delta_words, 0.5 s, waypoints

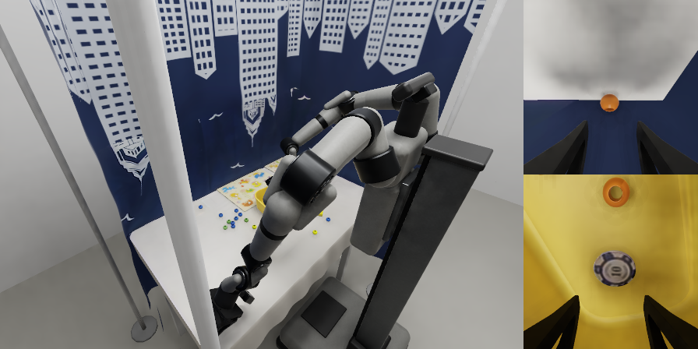R 132 725 937, 9 99 -7, -27 9 96, 53. L -138 726 349, -42 82 -39, 67 -1 -74, 40. Camera 772, 0 55 84, 100 0 0

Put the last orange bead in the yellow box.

R right 2 down 2 away 2 tipaway 1 open 2 L left 3 away 2 tipaway 0 open 1
